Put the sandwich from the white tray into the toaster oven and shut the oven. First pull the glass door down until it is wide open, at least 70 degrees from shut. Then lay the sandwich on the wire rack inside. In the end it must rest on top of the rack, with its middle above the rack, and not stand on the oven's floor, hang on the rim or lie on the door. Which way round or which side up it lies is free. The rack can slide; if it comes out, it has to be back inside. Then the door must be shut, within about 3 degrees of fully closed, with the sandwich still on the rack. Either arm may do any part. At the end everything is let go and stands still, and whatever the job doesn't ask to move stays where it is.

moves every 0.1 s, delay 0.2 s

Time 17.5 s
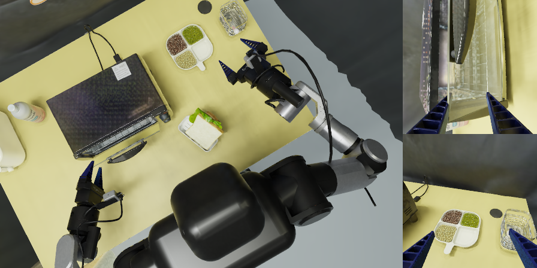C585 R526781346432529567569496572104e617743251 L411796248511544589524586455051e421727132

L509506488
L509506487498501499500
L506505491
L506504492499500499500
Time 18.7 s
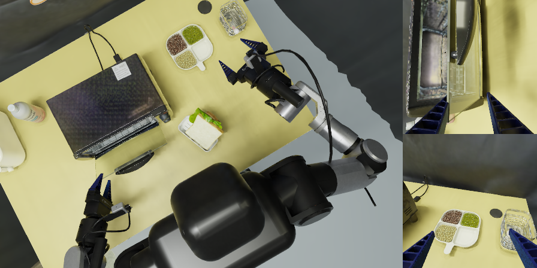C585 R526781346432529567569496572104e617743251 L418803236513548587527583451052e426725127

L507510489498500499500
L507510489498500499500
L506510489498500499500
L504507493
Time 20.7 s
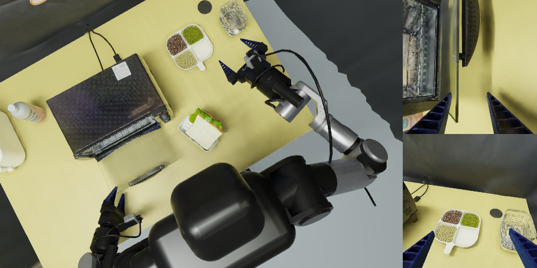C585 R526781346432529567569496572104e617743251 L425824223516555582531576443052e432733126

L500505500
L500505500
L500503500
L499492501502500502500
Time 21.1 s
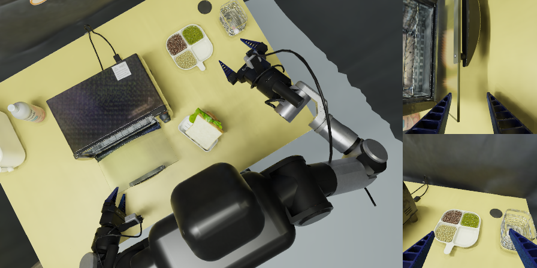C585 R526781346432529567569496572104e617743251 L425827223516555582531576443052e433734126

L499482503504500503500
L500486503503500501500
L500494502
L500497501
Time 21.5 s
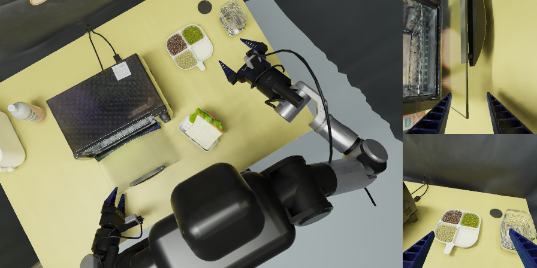C585 R526781346432529567569496572104e617743251 L425823223515553584529579445052e435734125

L500497501
L500498501
hold
hold
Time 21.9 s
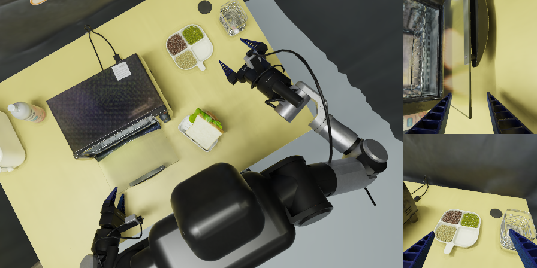C585 R526781346432529567569496572104e618742251 L425823223515552584529579446052e435734125

hold
R499501498503496500466
R499501496505492499466
R500506493506488498480
R499506492509485498500
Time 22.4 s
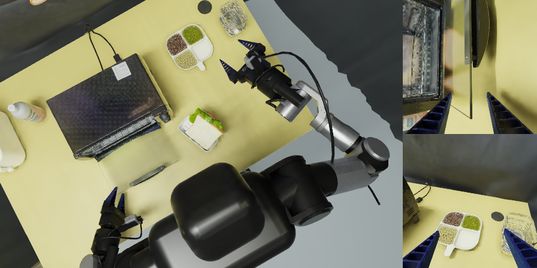C585 R525780346428526564565493576074e619738254 L425823224515552584529579446052e435734125

R500508491510484497500
R499507491509484497500
R499507491509485497500
R499506491510485497500
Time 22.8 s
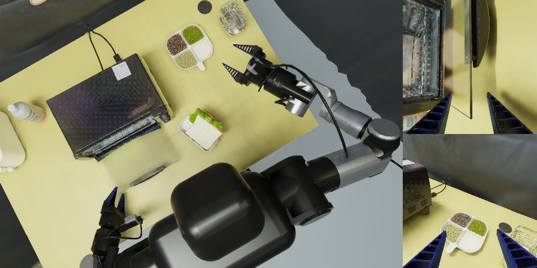C585 R524781341415520549545480587071e620726265 L425823224515552584529579446052e435734125

R499506491510485498500
R499505492510485498500
R499506491510485498500
R499505491511485498500
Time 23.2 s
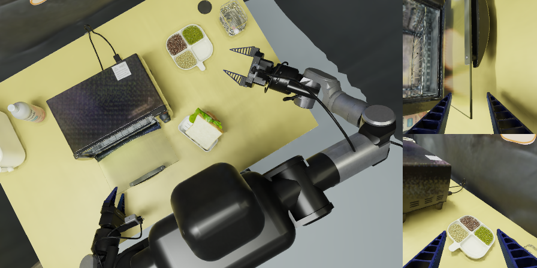C585 R522783337406516530523465591071e617724272 L425823224515552584529579446052e435734125

R498505491510485498500
R498504491510485498500
R498504491511485498500
R498505490511485498500
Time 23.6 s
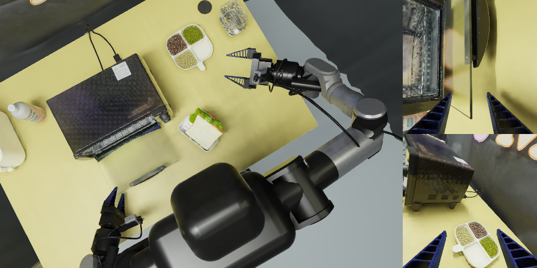C585 R521785331402516507498448586071e612727277 L425823224515552584529579446052e435734125

R498504490511486499500
R498504489511486499500
R498505488511485498500
R498504489511485498500
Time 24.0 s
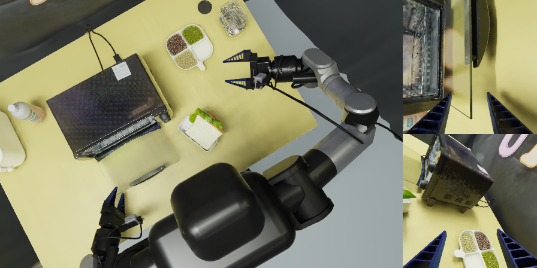C585 R520787326402518490481437575071e608729281 L425823224515552584529579446052e435734125

R497504489511485499500
R497504488511485499500
R497504487511486499500
R498504487511486499500
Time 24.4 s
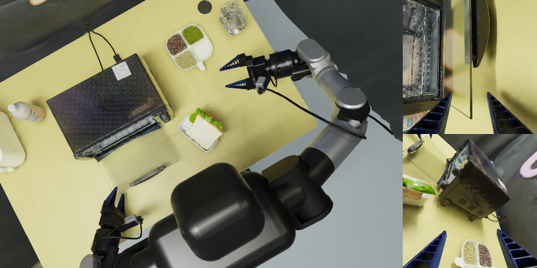C585 R519788320407524471463426557071e602731285 L425823224515552584529579446052e435734125

R498505486511485499500
R497504487511485499500
R497504486510485499500
R497504485510484499500
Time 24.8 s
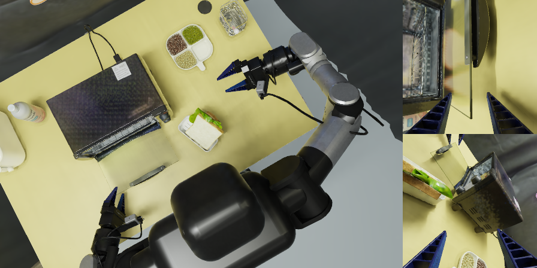C585 R518791314416532456452419534071e598731289 L425823224515552584529579446052e435734125

R497504485511484499500
R497503486511485499500
R498503484510485499500
R499503484510484499500e492488509
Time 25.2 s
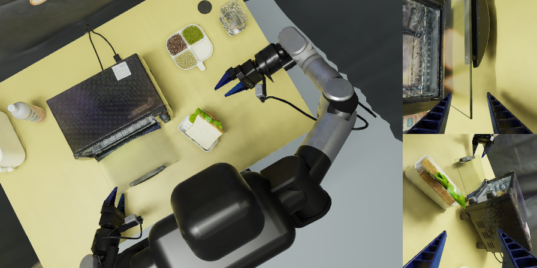C585 R517793308428542444445417509071e594730292 L425823224515552584529579446052e435734125

R498503485510483499500e491487510
R498504485510484498500
R498503485510484499500
R499503485510484499500
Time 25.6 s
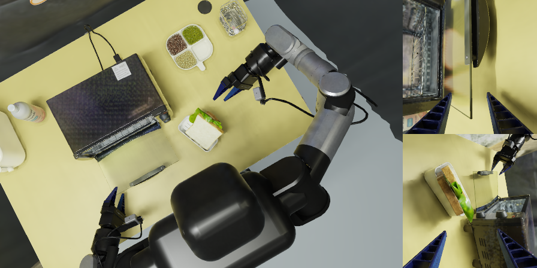C585 R517794301444552436444419483071e591726295 L425823224515552584529579446052e435734125

R499501491505491500500
R499500493504492500500
R500502492506490499500e493490506
R498501491506489499500e492488506
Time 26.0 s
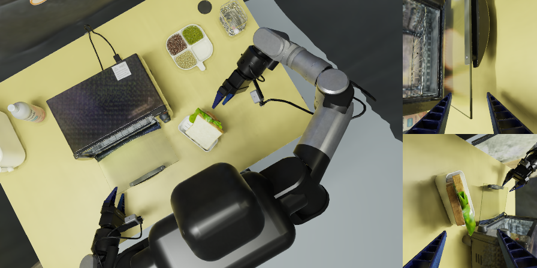C585 R516796297457560433448423463071e588723297 L425823224515552584529579446052e435734125

R500501494503494499500
R499501495503494500500
R500502493504492499500
R499501492505491499500
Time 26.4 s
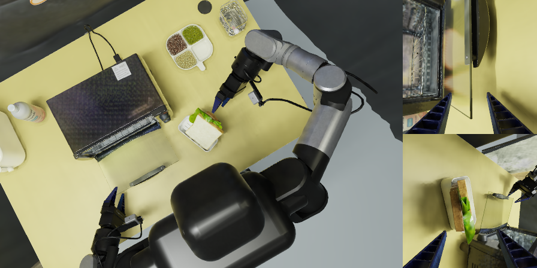C585 R516796295464564433451425455071e587721299 L425823224515552584529579446052e435734125

R500501493504492499500
R499500496502495500500e495493503
Re497494502
hold
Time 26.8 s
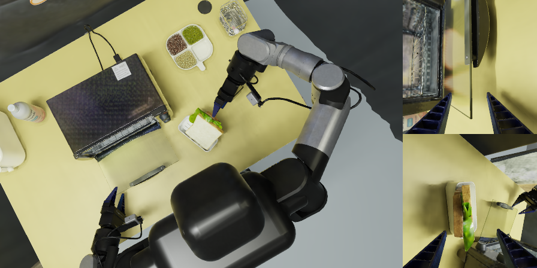C585 R516796292472568433456428446071e585719300 L425823224515552584529579446052e435734125

hold
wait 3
R499514493
R497526487
R498527484499498499500
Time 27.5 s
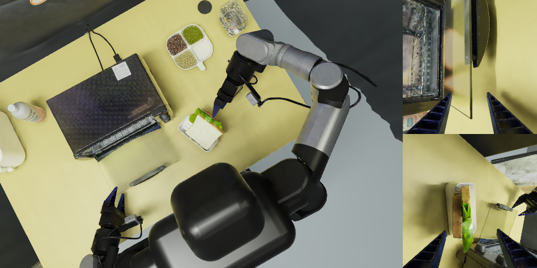C585 R515798292471569433456429445071e584720300 L425823224515552584529579446052e435734125

R499516491
R497512492
R497513491
R497512488
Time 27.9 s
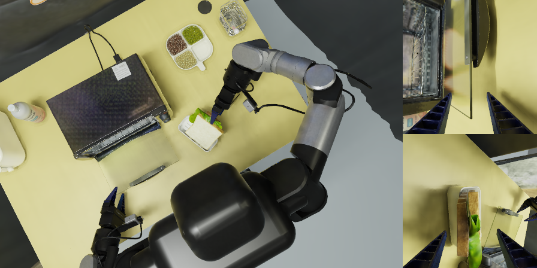C585 R514807287473569433457429445071e583724300 L425823224515552584529579446052e435734125

R498509491
R498507493
R498506494
R498506494e498498501
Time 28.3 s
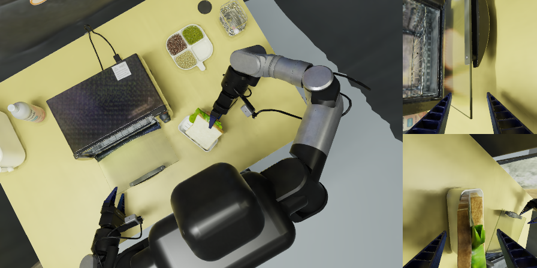C585 R513811283473569432457429445071e582725299 L425823224515552584529579446052e435734125

R498505494e498498501
R498505495
R498504495
R500503497500500500494
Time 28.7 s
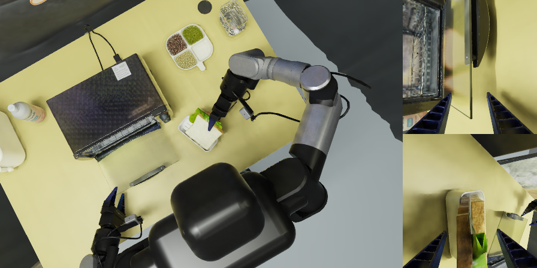C585 R512813281473569432457429445071e581726299 L425823224515552584529579446052e435734125

R500501498500500500494
R500501499500500500487
R501501500500500500487
R501501500500500500487
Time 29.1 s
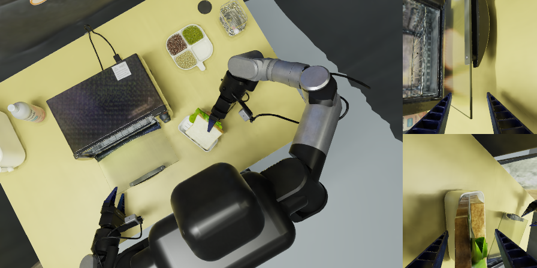C585 R512813280473568432457429445058e581726299 L425823224515552584529579446052e435734125

R500500500500500500487
R500500500500500500487
R500500500500500500487
R500500500500500500487
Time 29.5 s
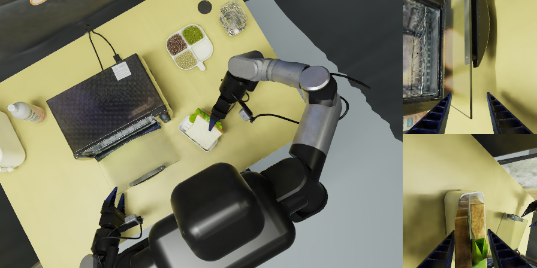C585 R512813280473568432457428445041e581726299 L425823224515552584529579446052e435734125

R500500500500500500487
R500500500500500500487
R500500500500500500487
R500500500500500500487
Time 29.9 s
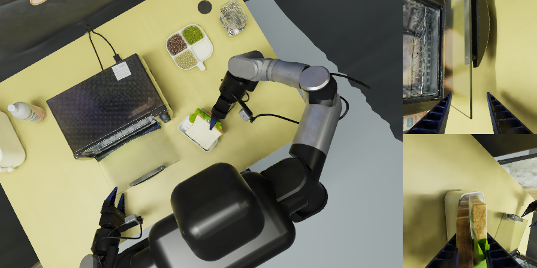C585 R512813280473568432457428445029e581726299 L425823224515552584529579446052e435734125

R500500500500500500487
R500500500500500500494
R500500500500500500494
R500500500500500500494
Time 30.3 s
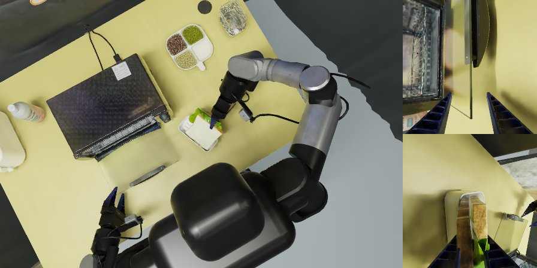C585 R512813280473568432457428445027e582726299 L425823224515552584529579446052e435734125

R500500500500500500504
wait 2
R501486501
R502473502
R500457503
R500449502
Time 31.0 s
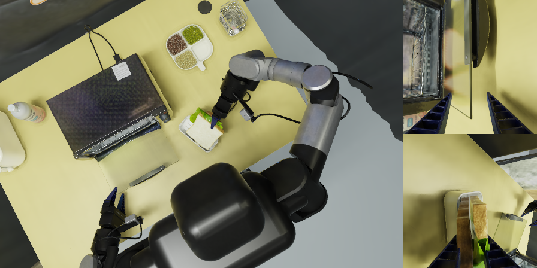C585 R513808281473569432456429445027e583723299 L425823224515552584529579446052e435734125

R499468502
R499491499
R500499498
hold
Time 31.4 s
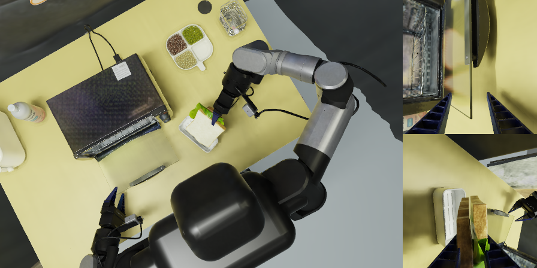C585 R513795282473569433457429445027e587715300 L425823224515552584529579446052e435734125

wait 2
R488497491500504503500
R476495483499507507500
R471495479498508509500
R470497480499509508500
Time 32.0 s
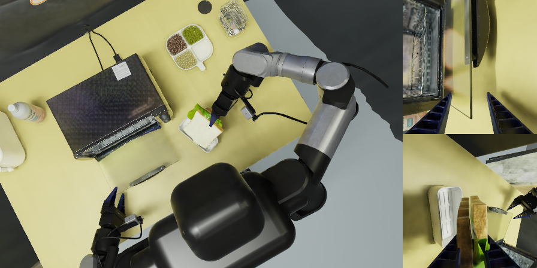C585 R508795279466567434458426447027e588716299 L425823224515552584529579446052e435734125

R470497480499509507500
R481497486499505505500
R480499487499506505500
R471500485499510507500
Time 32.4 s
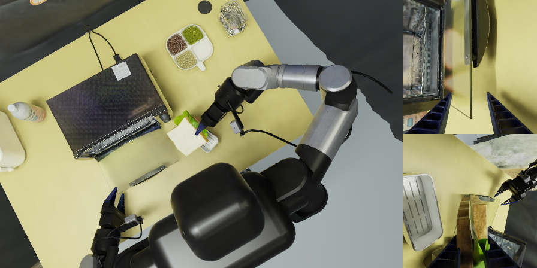C585 R497794272452562438459422453027e591718297 L425823224515552584529579446052e435734125

R469499480498510507500
R483500487498505504500
R482501489498506504500
R471502489498511506500
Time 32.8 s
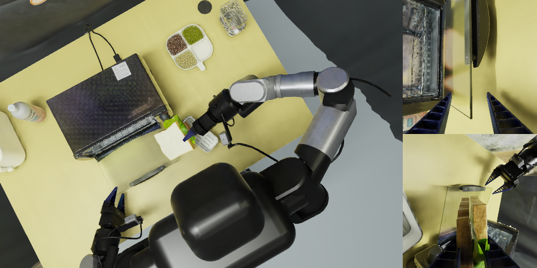C585 R486793266440556444460417460027e590722297 L425823224515552584529579446052e435734125

R472501484498510506500
R472503486498511505500
R469503488497513506500
R476502489498510505500
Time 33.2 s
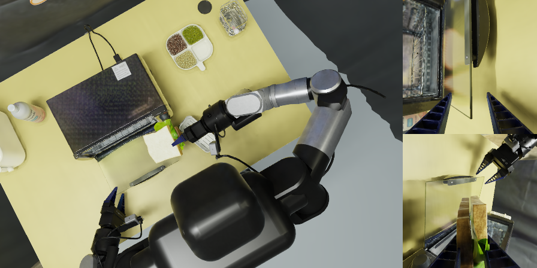C585 R472795262424549456461413470027e586728296 L425823224515552584529579446052e435734125

R476504492498511505500
R469505493497515506500
R480504493497509504500
R482504497497509503500
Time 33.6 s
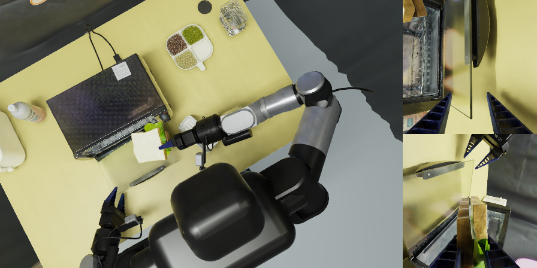C585 R461796260414541469464409480027e580734296 L425823224515552584529579446052e435734125

R472506503497516505500e478525491
R470507499496518506500
R473508502496518505500
R475508507496518505500
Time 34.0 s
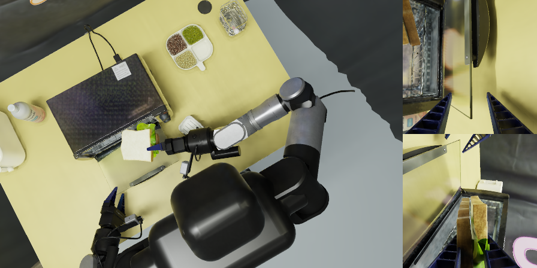C585 R451797260407533485468406491027e572745292 L425823224515552584529579446052e435734125

R476506510496518505500
R478507513496519505500
R479506514496519505500
R482507517495518504500
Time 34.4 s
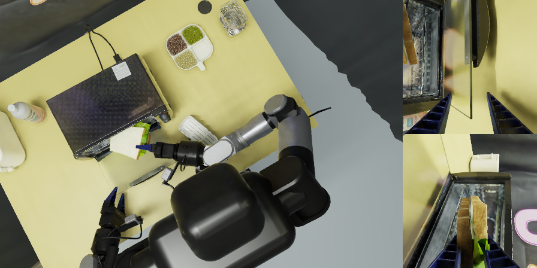C585 R440800264404526509474403505027e563758281 L425823224515552584529579446052e435734125

R483506519496518504500
R485505520497518504500e481518466
R488505517497515504500e483514470
R492505516497512502500
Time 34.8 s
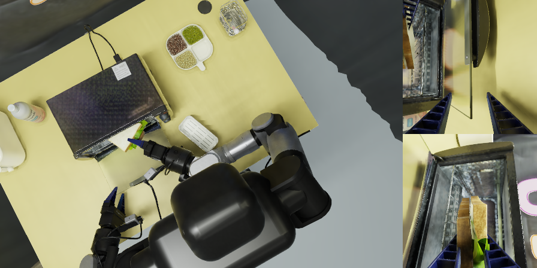C585 R433802271408521533484403516027e555767269 L425823224515552584529579446052e435734125

R496505509499506501538
R499505504500502500538
R500508502500501499525
R499508500500500500506
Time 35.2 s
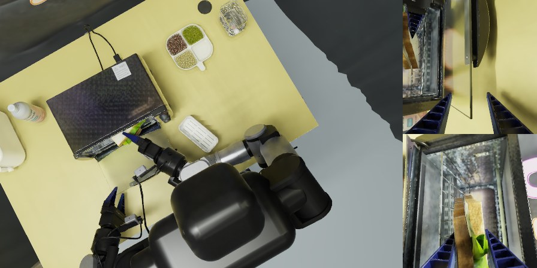C585 R431804275411520542488403520058e551770262 L425823224515552584529579446052e435734125

R500506500
R501506500
R500506499
R500508499
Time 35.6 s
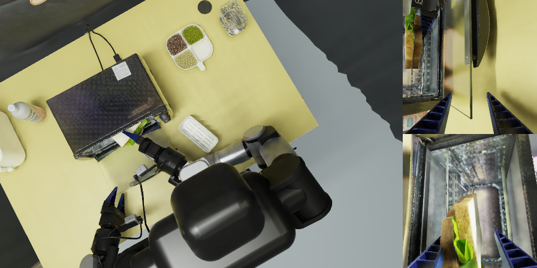C585 R431807275411520542488403520064e550770262 L425823224515552584529579446052e435734125

R500508499
R500505499e496498503
Re496498504
hold
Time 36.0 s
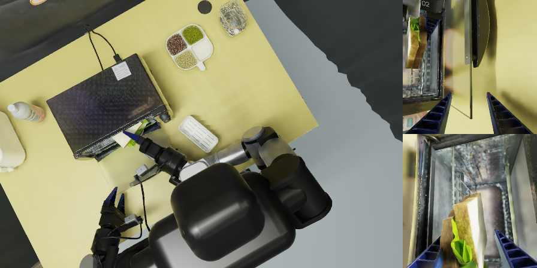C585 R431809275411520542488403521064e549770261 L425823224515552584529579446052e435734125

hold
hold
R506499491
R512499481
R515498474497496500500
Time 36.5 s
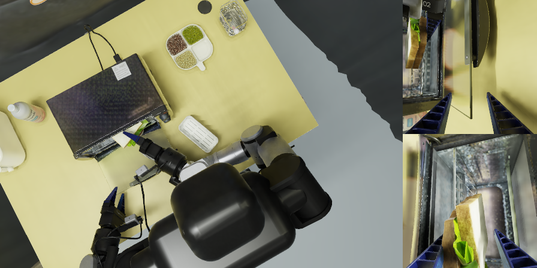C585 R433809273412520542488403520064e551770262 L425823224515552584529579446052e435734125

R516497475495492500500
R514497481494491500500
R510497484494491500500
R505497491497495500494
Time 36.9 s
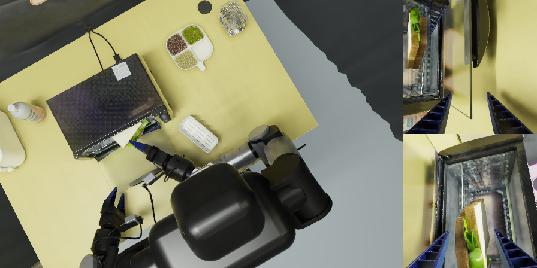C585 R438808264408522533486404525064e556770263 L425823224515552584529579446052e435734125

R501499496500498500494
R500501498500500500487
R500502499500500500487
R493504511504507500487
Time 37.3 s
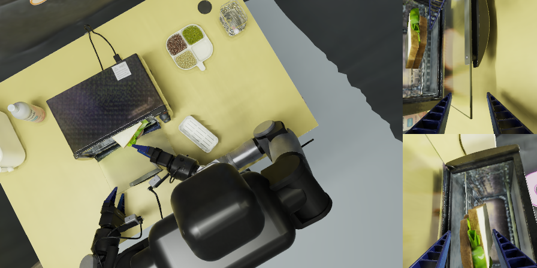C585 R439808262407523528484405526054e558769264 L425823224515552584529579446052e435734125

R487506523508515500487
R486503527505511500487
R488503526501504499487
R492500518501501500487
